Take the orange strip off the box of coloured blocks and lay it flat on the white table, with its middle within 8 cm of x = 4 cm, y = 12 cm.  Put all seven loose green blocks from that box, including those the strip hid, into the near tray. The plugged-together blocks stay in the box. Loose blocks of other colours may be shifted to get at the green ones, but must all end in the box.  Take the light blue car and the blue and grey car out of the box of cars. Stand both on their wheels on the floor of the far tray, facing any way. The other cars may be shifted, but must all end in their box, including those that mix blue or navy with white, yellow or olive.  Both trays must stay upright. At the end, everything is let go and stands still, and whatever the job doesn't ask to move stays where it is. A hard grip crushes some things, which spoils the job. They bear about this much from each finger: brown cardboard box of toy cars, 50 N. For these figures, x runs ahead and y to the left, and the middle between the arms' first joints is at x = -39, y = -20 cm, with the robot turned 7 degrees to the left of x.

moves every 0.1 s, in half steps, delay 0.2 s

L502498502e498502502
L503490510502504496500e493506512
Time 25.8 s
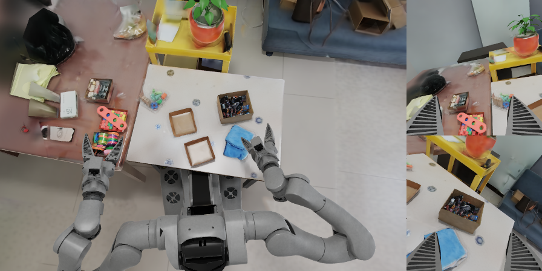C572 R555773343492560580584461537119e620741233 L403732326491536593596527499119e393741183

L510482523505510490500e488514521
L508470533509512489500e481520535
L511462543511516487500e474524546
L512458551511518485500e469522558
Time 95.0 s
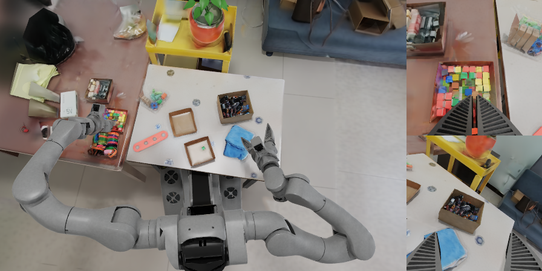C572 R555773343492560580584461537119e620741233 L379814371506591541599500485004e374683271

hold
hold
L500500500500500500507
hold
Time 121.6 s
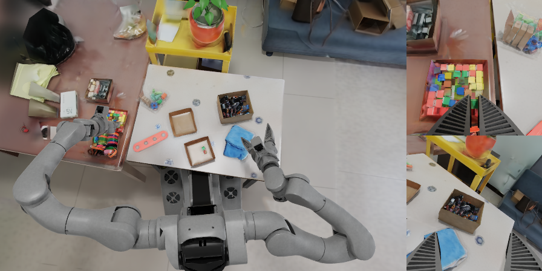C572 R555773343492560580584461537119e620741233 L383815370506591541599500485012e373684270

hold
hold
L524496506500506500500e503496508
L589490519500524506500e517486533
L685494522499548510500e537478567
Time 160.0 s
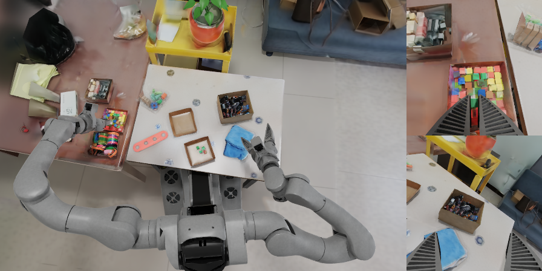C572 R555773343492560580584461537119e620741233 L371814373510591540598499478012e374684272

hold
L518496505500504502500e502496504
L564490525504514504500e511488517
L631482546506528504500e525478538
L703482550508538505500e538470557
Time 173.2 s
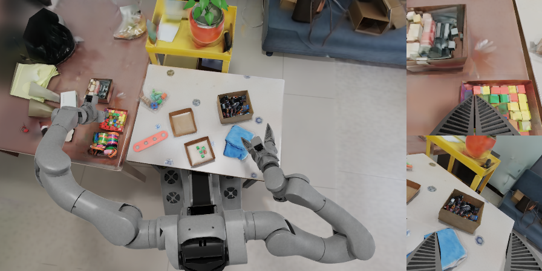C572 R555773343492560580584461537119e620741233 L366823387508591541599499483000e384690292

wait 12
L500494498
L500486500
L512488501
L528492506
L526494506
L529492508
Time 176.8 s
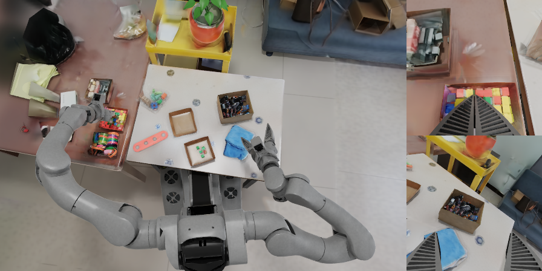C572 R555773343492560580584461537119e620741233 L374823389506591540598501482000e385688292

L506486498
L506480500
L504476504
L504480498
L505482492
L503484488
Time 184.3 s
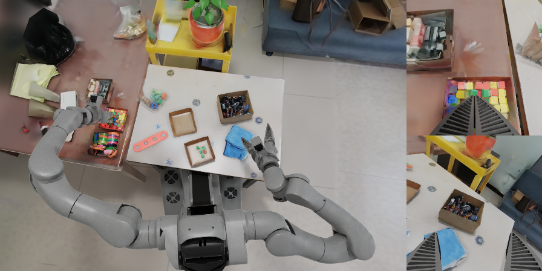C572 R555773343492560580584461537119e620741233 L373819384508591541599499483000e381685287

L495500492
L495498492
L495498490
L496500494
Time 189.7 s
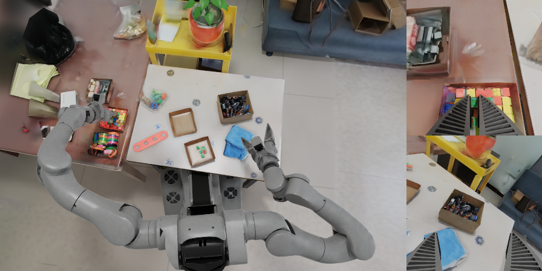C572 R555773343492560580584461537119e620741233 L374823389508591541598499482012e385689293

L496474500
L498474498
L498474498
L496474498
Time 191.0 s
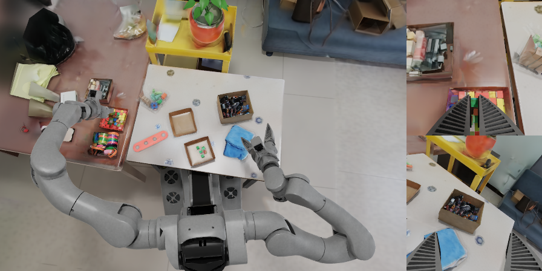C572 R555773343492560580584461537119e620741233 L374814389508591541598499482012e384684290

hold
L510500501500502500500e502498500
L546504504500510502500e506496504
L596506507500520502500e511492509
L642506509502528500500e517486515
L675510497502534502500e523484520
L704510478500540502500e528480522
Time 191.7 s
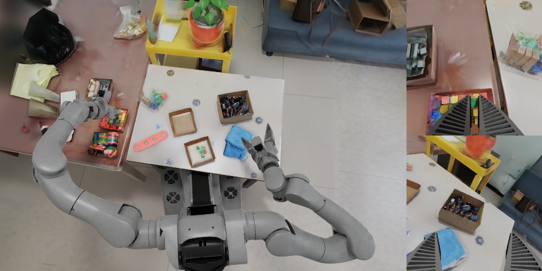C572 R555773343492560580584461537119e620741233 L390815389512591539595500470012e386682292

L728508455500546500500e532478523
L732506430500548498500e534478523
L726504405500548498500e536478521
L712502384500546498500e536478521
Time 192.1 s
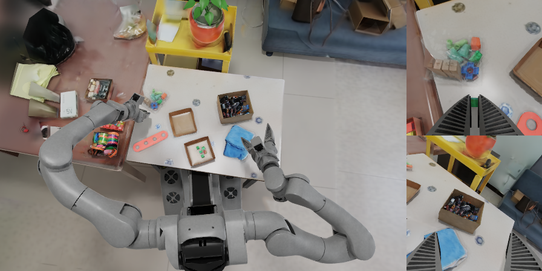C572 R555773343492560580584461537119e620741233 L433818380522591534582501442012e392678296

L691500366500544498500e537480519
L663496358498540498500e535482517
L635494364498536498500e531484514
L602494379498530498500e527488512
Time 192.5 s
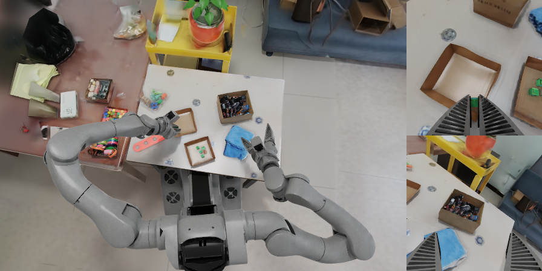C572 R555773343492560580584461537119e620741233 L471818354532591525559501420012e399674300

L572494405498522498500e519490508
L543494443498512498500e512494505
L518496477e506496502
L506498496
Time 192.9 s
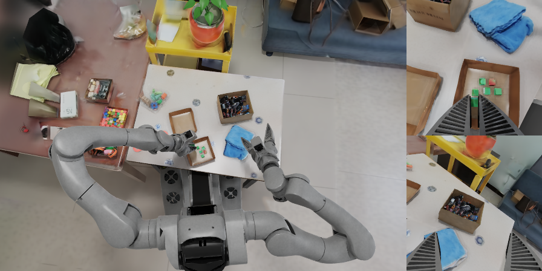C572 R555773343492560580584461537119e620741233 L486817335536591518545500411012e403672301

L504498498
L504498498
L504498498
L504500498
hold
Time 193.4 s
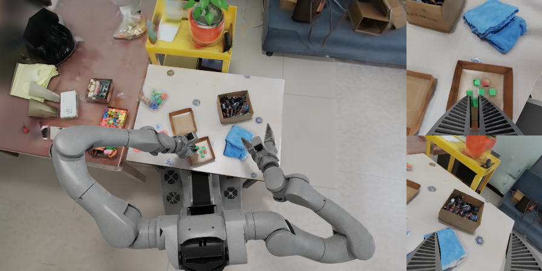C572 R555773343492560580584461537119e620741233 L486817335536591518545500411012e404672302

hold
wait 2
L502524500e501518510
L502568498e510552531
L500580498e513560535
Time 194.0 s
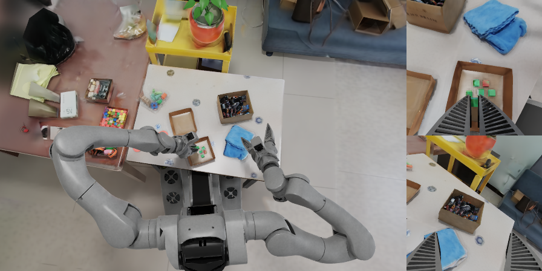C572 R555773343492560580584461537119e620741233 L487819334537591518545499411012e404674303

L498550494e509536519
L500514500
L498502506
L498500506
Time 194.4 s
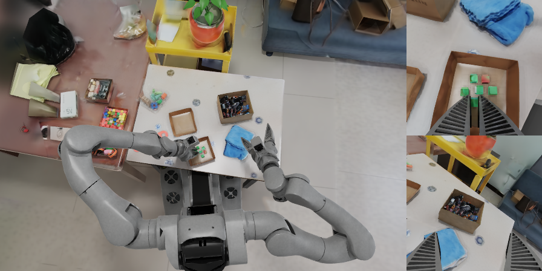C572 R555773343492560580584461537119e620741233 L487828333537591517546499411012e406681307

L500500506
L500500506
L498500506
hold
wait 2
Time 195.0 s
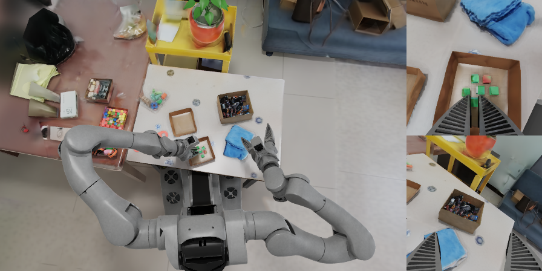C572 R555773343492560580584461537119e620741233 L487828334537591518545500411012e406681307

hold
L500500500500500500510
L500500498500500500510
L500500498500500500506
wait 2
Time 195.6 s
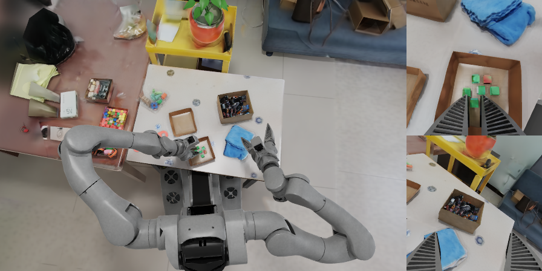C572 R555773343492560580584461537119e620741233 L487828334537591518545500411020e406680306

hold
L500488500
L500476500
L500470500
L500468498
L500480498
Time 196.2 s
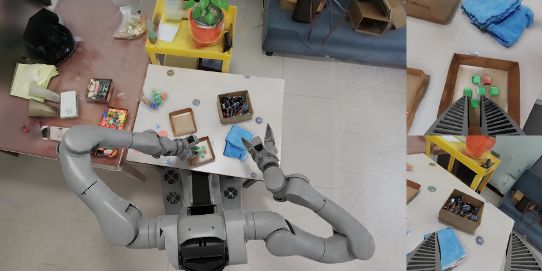C572 R555773343492560580584461537119e620741233 L487825335537591519545500411020e405678305

L500480498
L500474496
L500480498
L500490500
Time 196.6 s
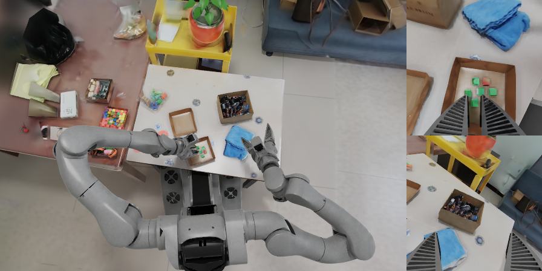C572 R555773343492560580584461537119e620741233 L487821334537591519545500411020e404676304

L500498496
L500498496
hold
hold
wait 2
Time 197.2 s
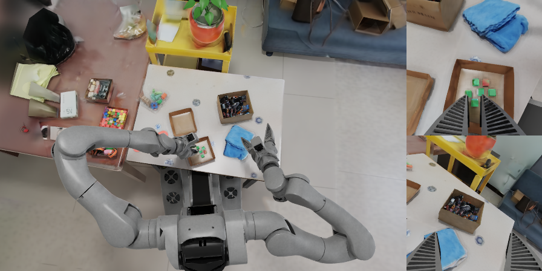C572 R555773343492560580584461537119e620741233 L487820334537591519545500411020e404674303

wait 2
L491500513500496500500e494502498
L462502551502486500500e485504493
L416504604504474502500e473506486
L369502640504460502500e462508477
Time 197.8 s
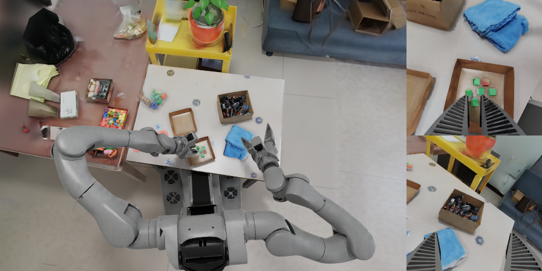C572 R555773343492560580584461537119e620741233 L484820338536591520549500413020e402675302

L321498659504450504500e452510470
L283494654502444502500e449514464
L253492633502442500500e445516460
L237490606502440500500e447520456
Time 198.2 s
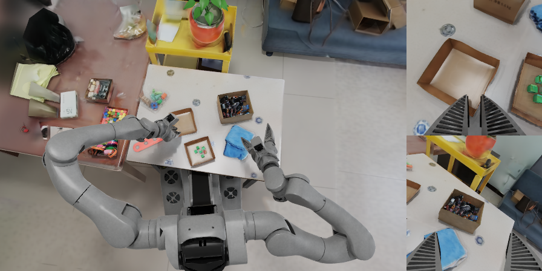C572 R555773343492560580584461537119e620741233 L451820367526592531574501432020e394677296

L238488572502442500500e451520456
L257492535500446498500e457520459
L290492512500454496500e465518463
L338494497500464498500e474516472
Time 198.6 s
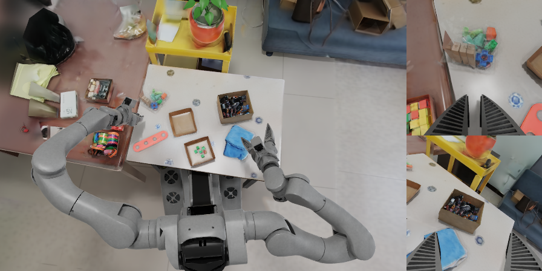C572 R555773343492560580584461537119e620741233 L401818382513591539594501467020e385680289

L400496494500478500500e485510483
L458500497500492500500e494504494
L486502499
L492502499
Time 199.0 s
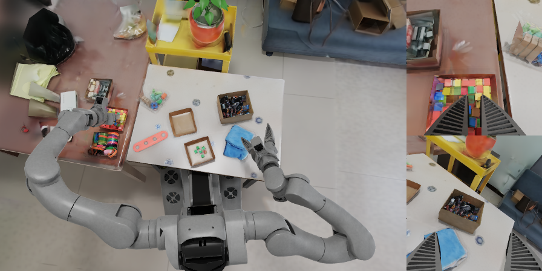C572 R555773343492560580584461537119e620741233 L379817382508591540598499483020e381682284

L492502499
L492502499
L494502500
L496500500
hold
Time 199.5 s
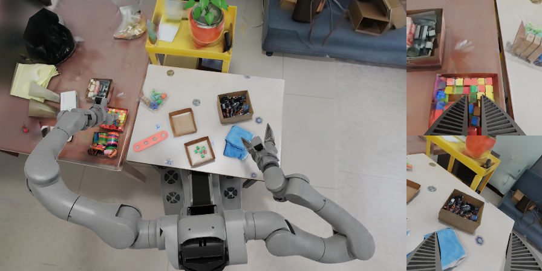C572 R555773343492560580584461537119e620741233 L379818382508591540599499483020e381683285

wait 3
L501506512500500500479
L502510522500500500479
L510516523
L510518521
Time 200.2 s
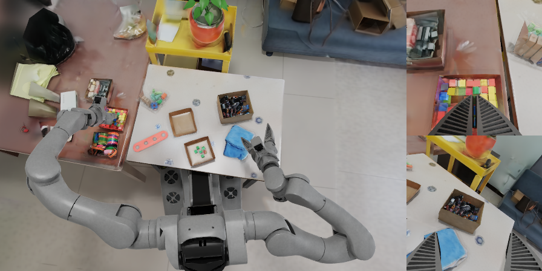C572 R555773343492560580584461537119e620741233 L378818384507591541598500483000e382683287

L510518523
L510518523
L511518511
L508516501
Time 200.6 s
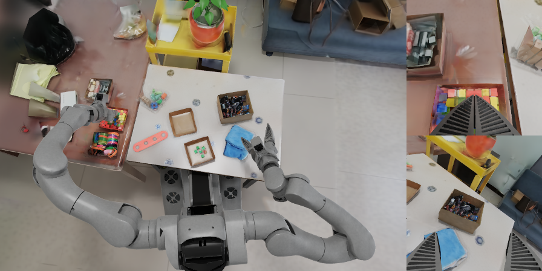C572 R555773343492560580584461537119e620741233 L378821389507591541598501483000e385685291

L508512499
L508510499
L506508496
L506506494
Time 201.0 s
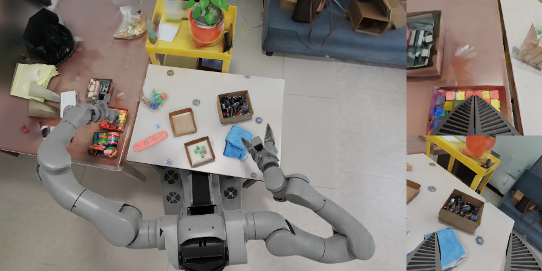C572 R555773343492560580584461537119e620741233 L379823389507591540598501482000e386687293

L498506496
L492506495
L486506497
L482506497
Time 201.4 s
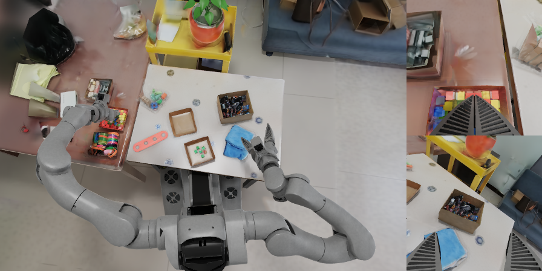C572 R555773343492560580584461537119e620741233 L378823390508591541599500483000e386687293

L482506497
L482506497
L488506495
L494506496
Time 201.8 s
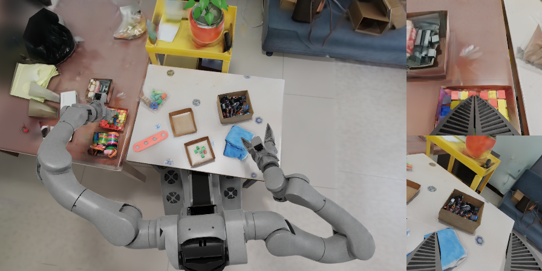C572 R555773343492560580584461537119e620741233 L375823390508591541599499483000e386688294

L502500496
L502494496
L504490496
L504488496
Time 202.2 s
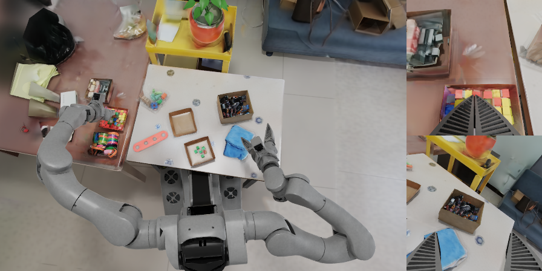C572 R555773343492560580584461537119e620741233 L374822390507591541599500483000e386688294

L503492490
L503496486
L503498484
L503498488
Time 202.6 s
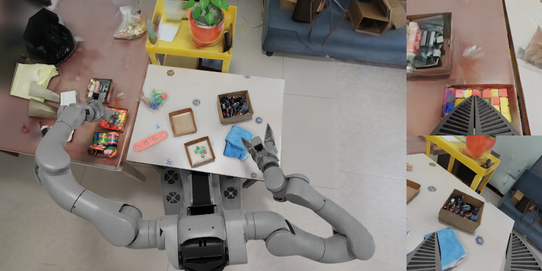C572 R555773343492560580584461537119e620741233 L374820389507591541599500483000e385686292

L503498490
L503498488
L503498486
L503498488
